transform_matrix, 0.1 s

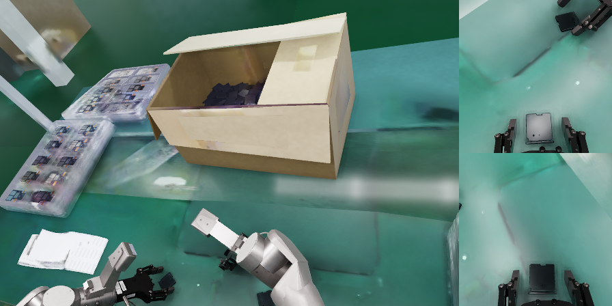R 387 104 21, 27 59 -76, 91 -41 0, 62. L 284 277 22, 50 -41 -76, -64 -76 0, 63. Camera 147 -209 759, 56 40 -73, 24 -92 -32
right matrix: 0.314 0.911 0.268 0.387 0.697 -0.413 0.587 0.104 0.645 0.002 -0.764 0.021; gripper: 0.062
left matrix: 0.583 -0.644 0.495 0.284 -0.494 -0.765 -0.414 0.277 0.645 -0.003 -0.764 0.022; gripper: 0.063

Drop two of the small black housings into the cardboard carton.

right matrix: 0.317 0.910 0.267 0.386 0.696 -0.415 0.586 0.105 0.644 0.000 -0.765 0.013
left matrix: 0.584 -0.645 0.494 0.284 -0.495 -0.764 -0.414 0.277 0.644 -0.003 -0.765 0.014; gripper: 0.062
